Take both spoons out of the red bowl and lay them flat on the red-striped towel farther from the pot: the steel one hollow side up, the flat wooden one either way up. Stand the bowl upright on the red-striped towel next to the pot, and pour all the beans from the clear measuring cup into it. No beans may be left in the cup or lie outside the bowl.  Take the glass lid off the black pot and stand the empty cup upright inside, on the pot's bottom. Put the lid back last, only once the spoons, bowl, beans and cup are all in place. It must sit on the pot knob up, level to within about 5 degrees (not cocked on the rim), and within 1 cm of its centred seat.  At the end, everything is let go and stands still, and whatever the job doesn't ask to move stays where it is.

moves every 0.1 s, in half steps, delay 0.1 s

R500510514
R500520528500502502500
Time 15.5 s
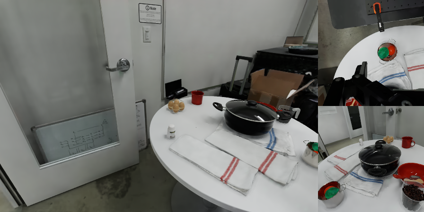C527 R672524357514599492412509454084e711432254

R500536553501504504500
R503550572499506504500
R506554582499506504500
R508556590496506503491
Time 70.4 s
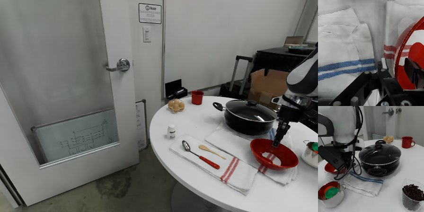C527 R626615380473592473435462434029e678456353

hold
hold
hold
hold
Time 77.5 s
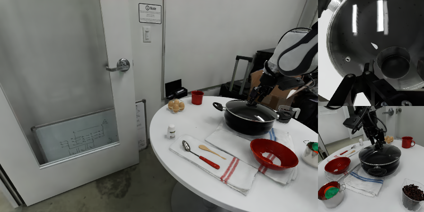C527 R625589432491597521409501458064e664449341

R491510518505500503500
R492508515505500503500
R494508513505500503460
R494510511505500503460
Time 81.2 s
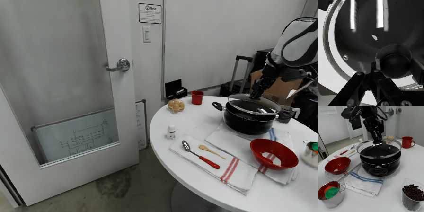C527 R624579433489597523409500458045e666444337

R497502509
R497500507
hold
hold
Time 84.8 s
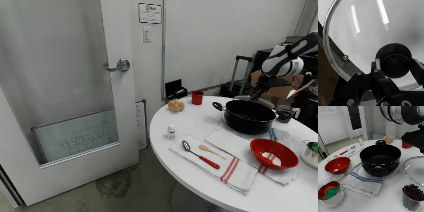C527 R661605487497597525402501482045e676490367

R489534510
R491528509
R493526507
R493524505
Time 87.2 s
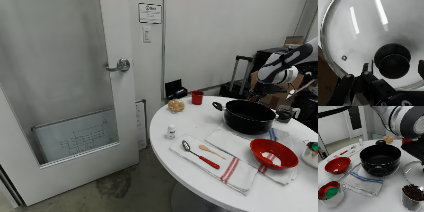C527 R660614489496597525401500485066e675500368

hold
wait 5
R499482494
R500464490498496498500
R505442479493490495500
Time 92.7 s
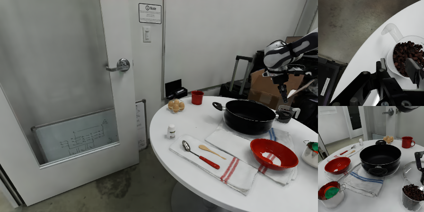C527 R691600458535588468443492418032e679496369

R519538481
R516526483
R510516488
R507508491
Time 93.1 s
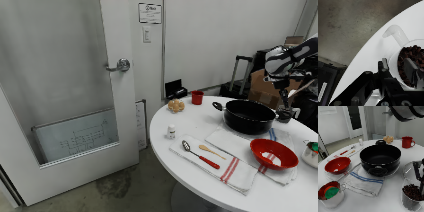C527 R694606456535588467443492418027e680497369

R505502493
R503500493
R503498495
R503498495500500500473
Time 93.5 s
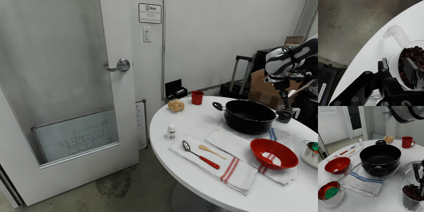C527 R694607456535588467443492418027e680497369

R503498495500500500473
R503498493500500500475
R501496494500500500485
R501494496500500500494
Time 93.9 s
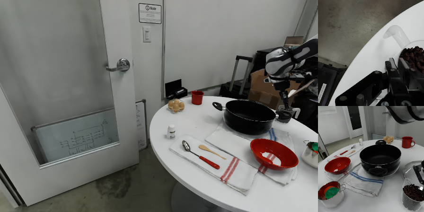C527 R694608456535588468443492418006e680497369

R499494496500502500495
R499494496498502500495
R500494498498500500495
R498494498
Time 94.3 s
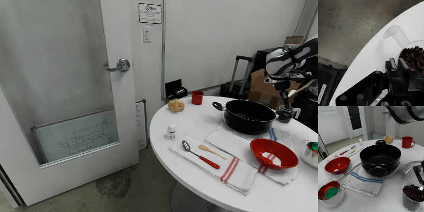C527 R695608455535588468443492418005e680497369

R498494498
R498494498
R498496498
R499474496
R499450496
R499452496
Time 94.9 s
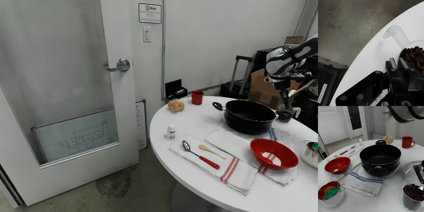C527 R695606456535588468443492418005e680496369

R497464496
R497482494
R497496492
R497504492
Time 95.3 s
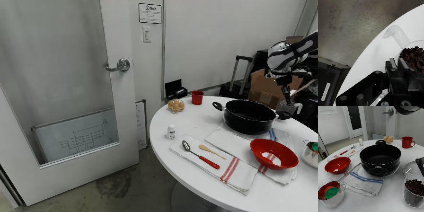C527 R695601456534588468442493419005e680492368

R497504492
R497502496
hold
hold
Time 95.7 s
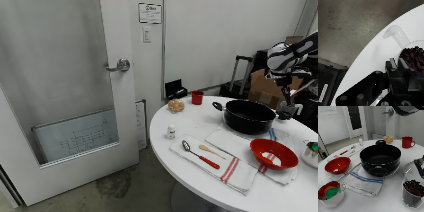C527 R695601455535588467443492418005e680492368

hold
hold
hold
R500482484504504499495
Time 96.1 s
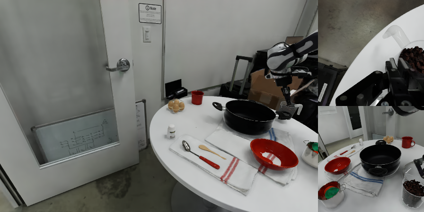C527 R694601455535588467443491418005e680491368

R499468466506506499495
R495446440508510499495
R492430420512514496495
R489418403516518496495
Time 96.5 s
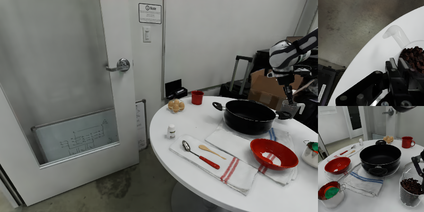C527 R694597451534588467442492419005e679483366

R489414390517520495495
R486416383517522495495
R484418381519524495495
R478426384521524495495
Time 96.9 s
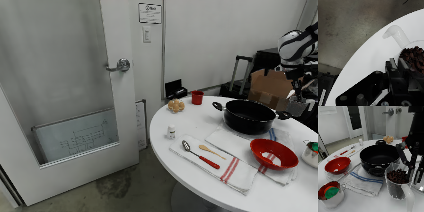C527 R692585439533589468436496423005e677463357

R475432390523526494495
R466444398524526496495
R460452407526528496495
R455460414528530496495
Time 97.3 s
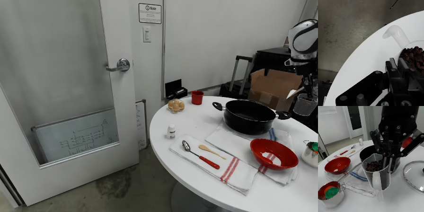C527 R687576423532590471429503430005e677447344

R467472442524524496495
R460480447524524496495
R454488452526526496495
R444492452528530496495
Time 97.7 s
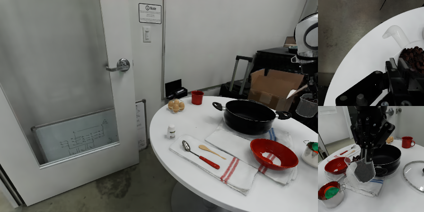C527 R681572411532591475422510438005e677438334

R434500451530532496495
R428504452530532496495
R427508456530532496495
R425514461528530496495
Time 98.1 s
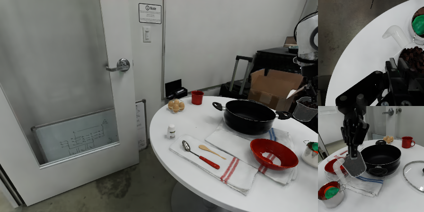C527 R671573402532593480416518449005e675434327

R424518465526528496495
R422520467526528498495
R419522472524526498495
R415524474522526499495
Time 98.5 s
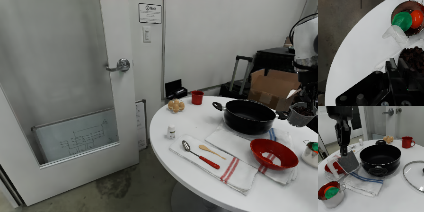C527 R660576393533593484411525460005e673433323

R416524476522524499495
R417526484520522501495
R424528491518520501495
R433528498516518502495
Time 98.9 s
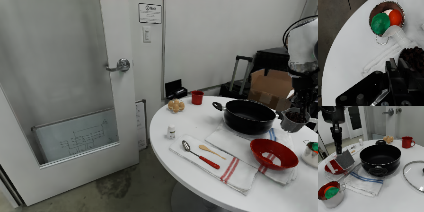C527 R648579386533594488409528470005e669433321

R442526505514516500495
R449526510512514500496
R460520516510512500495
R463518522510510502496
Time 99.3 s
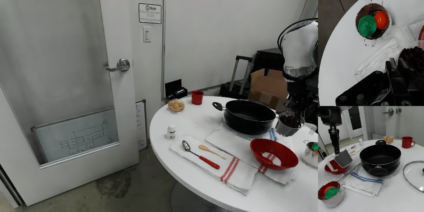C527 R642582382534594490408530474005e666434321

R465516525510510502495
R463516526510510502495
R463516526510510502495
R461516524509510503496
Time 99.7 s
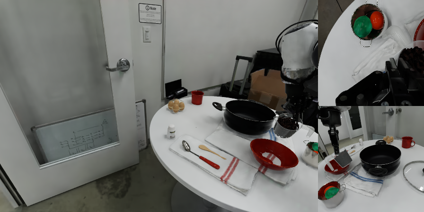C527 R639583381533594490408530476005e665434321

R465516525508510501495
R467516525508510501496
R470514527508508501495
R474512526507508503496
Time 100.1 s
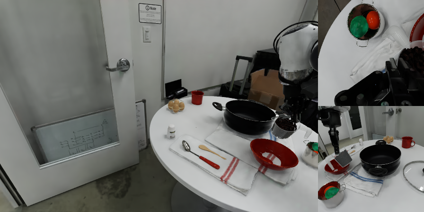C527 R637584381534594491408531477005e664435321

R476510528507508503495
R478510528507508503495
R478510528507508503495
R478510528507508503495
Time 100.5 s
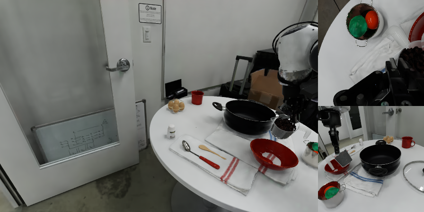C527 R637584381534594491408531477005e663435321

R481510523506508501496
R488508516504506501496
R493506509
R498502502
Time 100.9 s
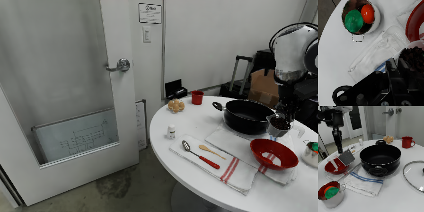C527 R634585384533594493407531481005e662437323

hold
R502496498
R501496496
R501496496
R501496496
R501496496
R502496498
R502496498
R502496498
R503498493507498495496
R502502490515498490496
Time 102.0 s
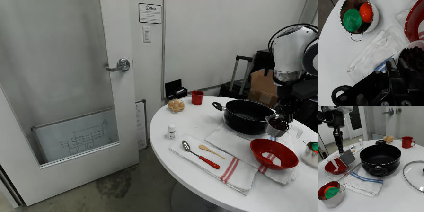C527 R634586384532594493407531482005e661437323

R502506486526498482496
R501508482533498477496
R499510478539498474496
R497512478542498471496
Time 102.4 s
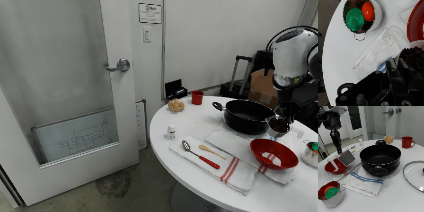C527 R633586382540592503410540486005e658437320

R495514483544500469496
R498516484544500467496
R499516490545500465496
R497516494545500465496
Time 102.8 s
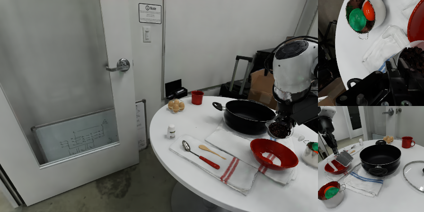C527 R631587377551583521415553495005e651438315

R492514501547500465496
R488514504547498465496
R487516506549498462496
R485516506549498462496
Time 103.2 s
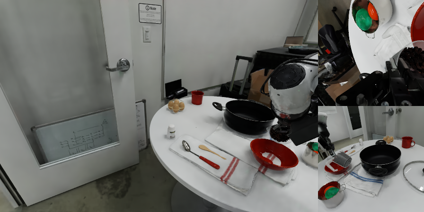C527 R630589373563569536424564508005e642444309

R485518508547496465496
R483518509545496465495
R485516510542496469496
R486514512538496472495
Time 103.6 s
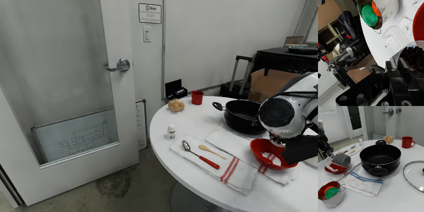C527 R629590370572551548434572522005e631453303

R485512510533496475496
R487510510531498475495
R487506506529498477495
R488506504527500478495
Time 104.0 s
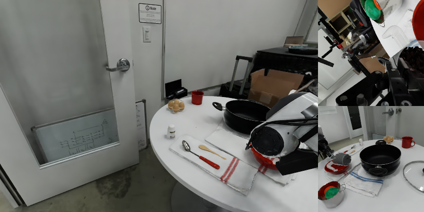C527 R627591369575536555441574532005e623462299

R490504498527500478496
R491502495527500478496
R491502493527500478495
R491500491527500478496
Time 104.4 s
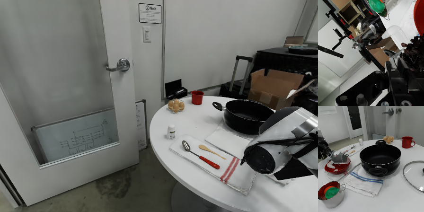C527 R626590369577523559447574541005e619469295

R491500491525502478495
R491500491525502480496e472574488
R491502493522502483496
R493504493520502483495
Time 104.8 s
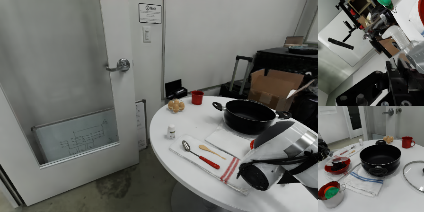C527 R624588367579510561453573549005e616476292

R497510494512502488495
R499512494509502491495
R503512495505502493496
R503512495503502493495
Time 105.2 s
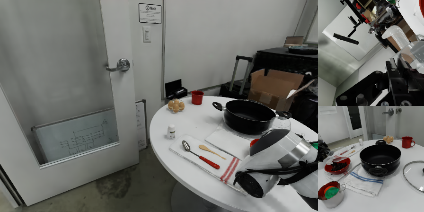C527 R623588367579503561455572553005e614480291

R506510497503502493495
R505510495503502493495
R505512495
R504512497
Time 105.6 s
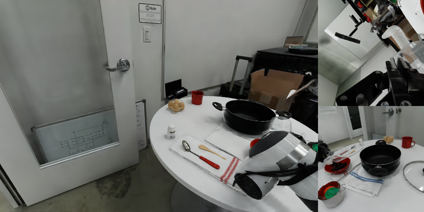C527 R623588367579501561457572554005e614481291

R502508500
hold
hold
hold
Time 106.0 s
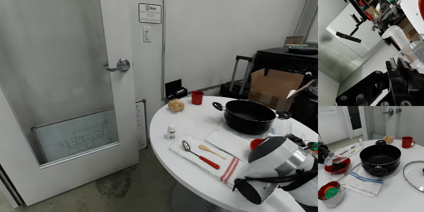C527 R623590366579499561458572555005e613484291

hold
hold
hold
R500496498
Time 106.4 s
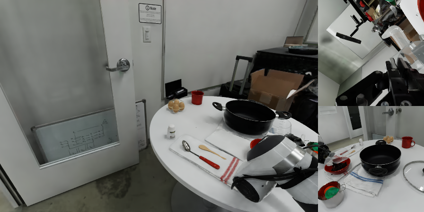C527 R623590366580500561458572555005e613484291

R500496498
R500496498
R500496498
R502496500
R502496500
R504498499
R504498499
hold
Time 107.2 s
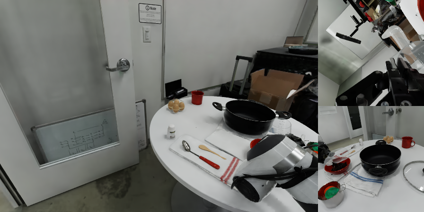C527 R623589366580500561458572555005e613483291

hold
hold
hold
hold
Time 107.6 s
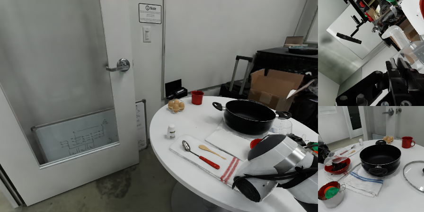C527 R624589366580500560458572555005e614483291

R499486504495500505496
R499470508491500509496
R499452518482500517496
R499438533473502524496
R502434550464502530496
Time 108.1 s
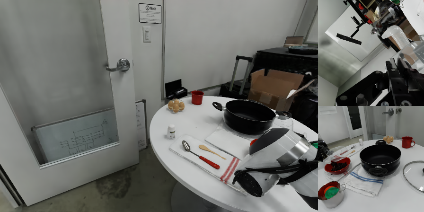C527 R623585366580504560456572554005e616477293

R505434562456502533496
R509440571453502535496
R511448573453500535496
R510458577453498535496
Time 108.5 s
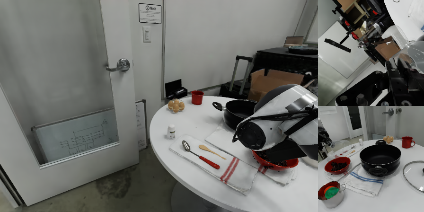C527 R623576375579527555445572543005e625459299

R508464580454498533496
R504472582454496533496
R503478587456496533496
R501488587457498535496
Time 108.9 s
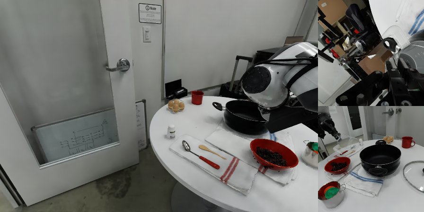C527 R624571387573551546433568530005e638446307

R501494585455498535496
R500500583455498535496
R497502587457498535496
R493508590459498535496
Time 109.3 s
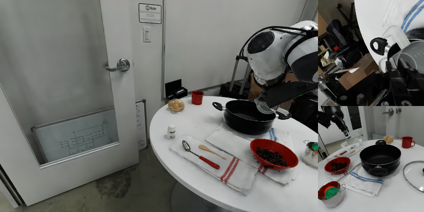C527 R626569399562571532422560518005e648441315

R491514590459498535496
R489522591459498535496
R489530591459496535496
R489542591461496534496
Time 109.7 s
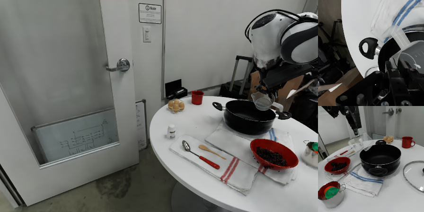C527 R628569409549586514413548509005e653441323

R489554591461496534496
R491566588463496534496
R493572586463496534496
R496578578460496532496
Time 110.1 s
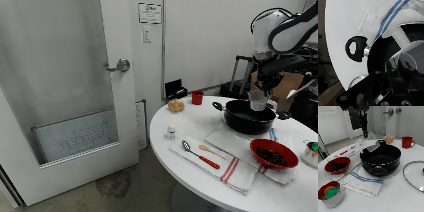C527 R630573419532595496405532503005e657446333

R499582571458496533496
R500588565458496533496
R499594559459498535496
R498600553459498535496
